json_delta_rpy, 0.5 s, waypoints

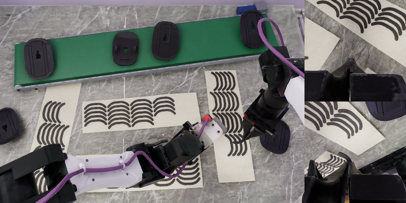R 243 -267 112, -9 -2 -100, -66 -75 8, 5. L 243 -141 60, 59 -63 -50, -76 -64 -8, 0. Camera 2 -5 863, 39 -1 -92, 3 -100 2

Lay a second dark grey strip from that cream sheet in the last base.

{"right": {"position": {"x": 3.5, "y": -18.4, "z": 12.4}, "rotation": {"roll": -2.0, "pitch": -0.8, "yaw": -9.3}, "grip": 0.00}, "left": {"position": {"x": 42.5, "y": 9.6, "z": 83.6}, "rotation": {"roll": -9.6, "pitch": -1.5, "yaw": 7.6}, "grip": 0.47}}
